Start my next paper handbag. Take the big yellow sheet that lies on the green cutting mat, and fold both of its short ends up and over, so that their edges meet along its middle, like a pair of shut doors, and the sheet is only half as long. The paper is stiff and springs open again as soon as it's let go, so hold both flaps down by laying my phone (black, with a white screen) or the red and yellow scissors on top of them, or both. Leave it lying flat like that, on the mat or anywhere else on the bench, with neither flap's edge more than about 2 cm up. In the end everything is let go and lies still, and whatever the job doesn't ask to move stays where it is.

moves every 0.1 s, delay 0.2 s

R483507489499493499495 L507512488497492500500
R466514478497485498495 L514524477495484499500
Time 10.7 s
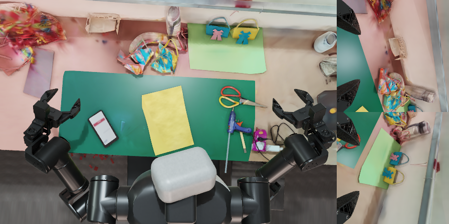C586 R610815291466557575591502540093e576808190 L392816289530559575592502461093e419805178

R455521469495481498490e505492459 L523530470494482498500
R452522466495479498492e510489454 L524531469493481498500e543497466
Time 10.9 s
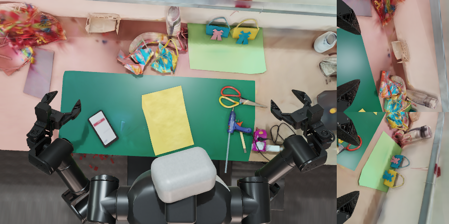C586 R606816289461558572588501547091e576808187 L393819286523562576595502470093e423805176

R451525463494478497488 L525531469493481498500e535491462
R451524464494478497491 L525532468493482498500
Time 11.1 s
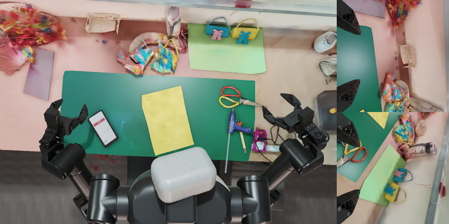C586 R596820283452560564581502559086e576807180 L396826280512565575599500484093e433806170

R449522464495478497488e512484465 L525532467493481498500
R449522464495478497491e519480465 L522532464492480499500
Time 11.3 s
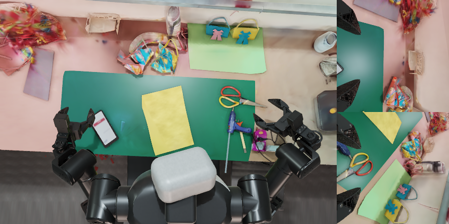C586 R587825275445564554571502571079e578804172 L400832274502568573600499499093e439804163

R450524462494477497488 L521534460492478499500e499467453
R449523463495477498491 L520538455490475499500e496463454
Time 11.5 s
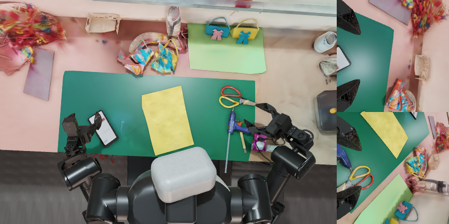C586 R576829269439566543559502581073e580802166 L404837270494570571599497511093e440800155

R449522463495478498488e523482484 L524542452489474498500e499465460
R449522463494478497491e532480489 L526545449489473497500e502469467
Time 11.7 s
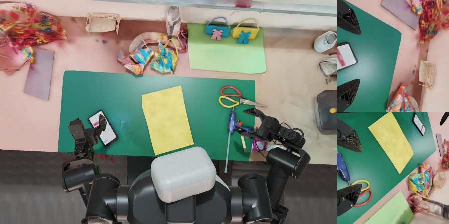C586 R566833261434569530545504589066e583798161 L407842265486572568597498523093e440795148

R449523461494477497488 L525540455490478496500e505477477
R448522463495477498491 L524531468492487496500
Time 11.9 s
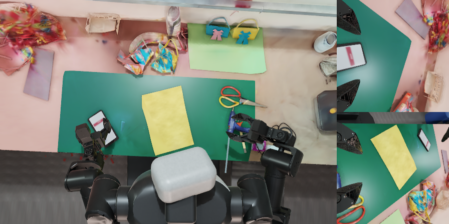C586 R557838255432571518532506595060e587795159 L409848258475575561592499539093e440790142

R448523467495478498489e525495517 L512513488497494498500
R449524470496478498492e526500528 L506505496e485495497
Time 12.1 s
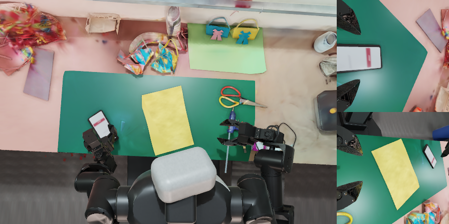C586 R547842247432573504516509598053e592793159 L414855250468580552586500552093e441786137

R452528474496478497490 L501501499e476494497
R454528479496480498493 L501502498
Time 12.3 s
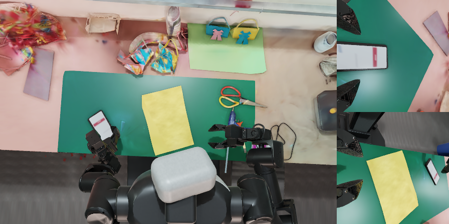C586 R536847241434574492501512599047e596793163 L416857248468581550583500555093e442785137

R465521485497485499494 L502501499
R476514490497490499500e503507526 L501501499e480495500
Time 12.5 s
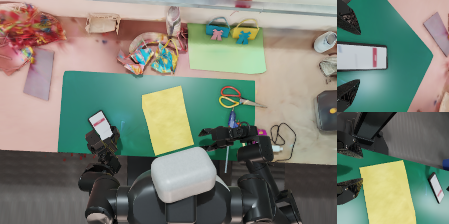C586 R527853236437575480487515598042e598794169 L416857248467581550583500555093e438784136

R488507495499495500500e505502517 Le478495500
R497503499 L501502498
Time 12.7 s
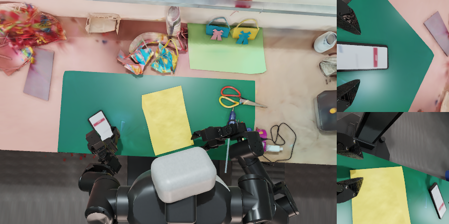C586 R521857233440575473478517596038e598797175 L416857248468581549583500555093e436784136

hold
hold
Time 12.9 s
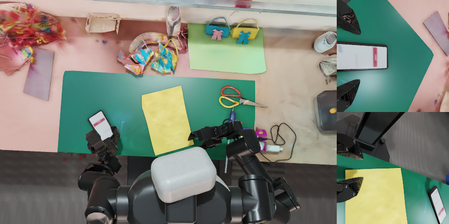C586 R519858233441575471475517595037e598797178 L416858248468581550584500555093e433783136

hold
hold
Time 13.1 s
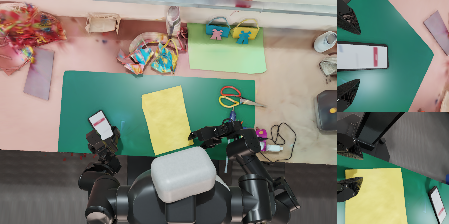C586 R519858233441575471475517595037e598797178 L416858248468581549584500555093e433783136

hold
hold
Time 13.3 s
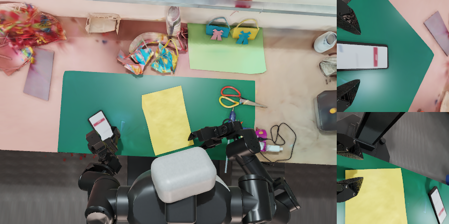C586 R519858233441575471475517595037e598797178 L416858248468581549584500555093e433783136

hold
hold
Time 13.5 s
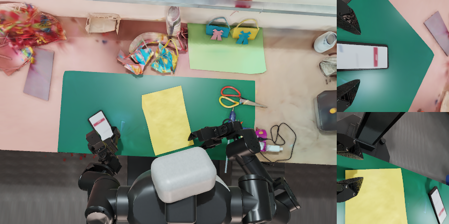C586 R519858233441575471475517595037e599797178 L416858248468581549584500555093e432783136

hold
L499520500
L498541500
L501544499e488508510
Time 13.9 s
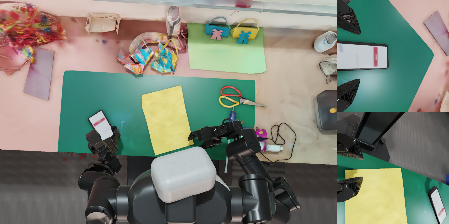C586 R519858233441575471475517595037e599797178 L416859248468581550584500555093e432783136

L502537500e484507511
L501525500
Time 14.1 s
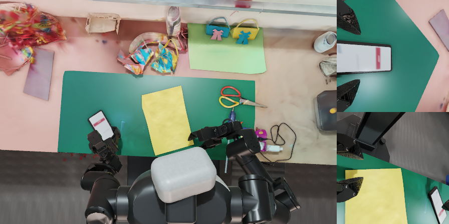C586 R519858233441575471475517595037e599797178 L415867248467581550583500555093e431784137

L502517500
L501507502500500500460e484501506
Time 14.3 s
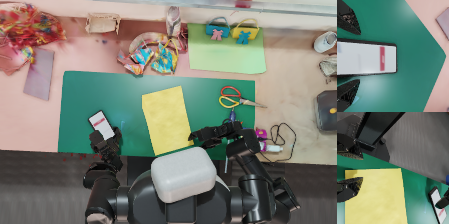C586 R519858233441575471475517595037e599797178 L415874248468581549583500555093e429785139

L501503502500500500460e480498506
L500501502500501501460
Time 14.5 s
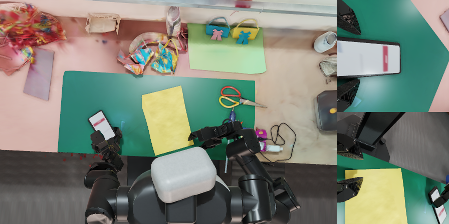C586 R519858233441575471475517595037e599797178 L415877247468581549583500555090e427786140

L501502500500500500460
L501486500500500500460
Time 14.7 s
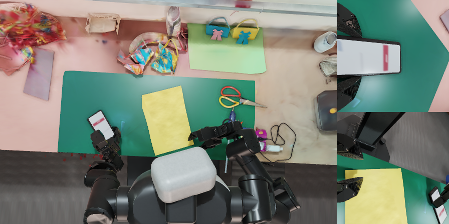C586 R519858233441575471475517595037e599797178 L415877248467581549583500555082e424785141

L501469499499500500460e484487496
L498474503e485490498
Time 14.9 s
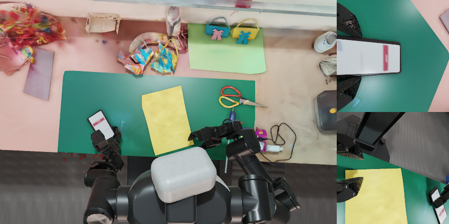C586 R519858233441575471475517595037e599797178 L416877248467581549583500555082e423785141

L497488505
L499498501
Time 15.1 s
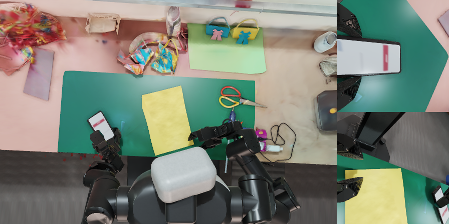C586 R519858233441575471475517595037e599797178 L416871247468582548583501556082e421783140

L499498502
L498498502
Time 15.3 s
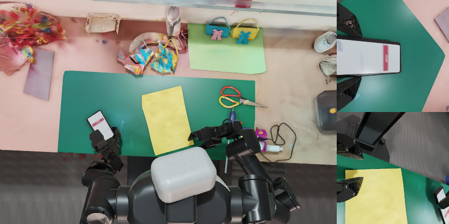C586 R519858233441575471475517595037e599797178 L416870247467581548583501555082e420782140

L498498502
L499498502
L500499502
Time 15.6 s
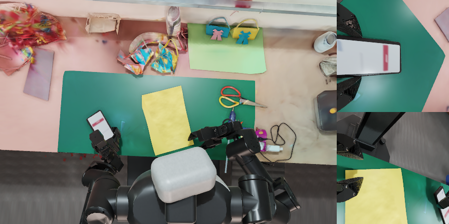C586 R519858233441575471475517595037e599797178 L416870247467581548583501555082e420782140

L500499501
hold
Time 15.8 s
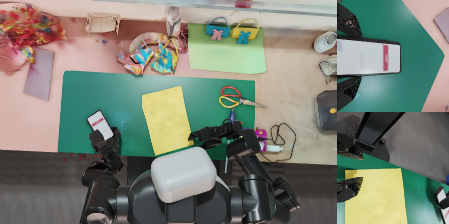C586 R519858233441575471475517595037e599797178 L416870248467581548583501555082e419782140

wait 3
L517500509500510500490
L534500517500520500490
L547500523501526499490
Re508497507 L548500524501527500490
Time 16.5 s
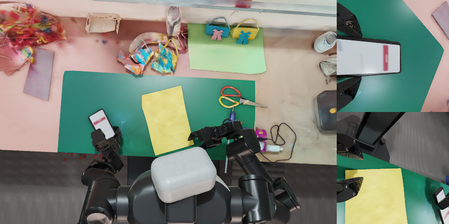C586 R519858233441575471475517595037e599797178 L420870250471581551588501547082e417783142

Re510496508 L549500523500527500490
L549499524500527499490e483515533
